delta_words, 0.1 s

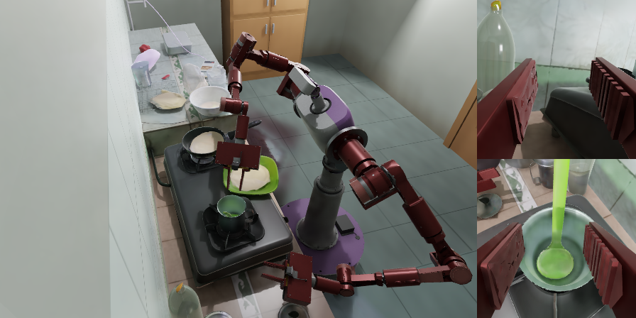R -15 878 840, -13 72 -68, -98 0 19, 39. L 96 1039 595, -96 -24 13, 17 -16 97, 34. Camera 1237, 0 66 75, 100 0 0

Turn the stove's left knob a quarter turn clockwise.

R right 4 up 31 away 31 tipaway 0 close 1 L right 56 down 6 away 15 tipaway 5 ccw 3 tipleft 6 open 1
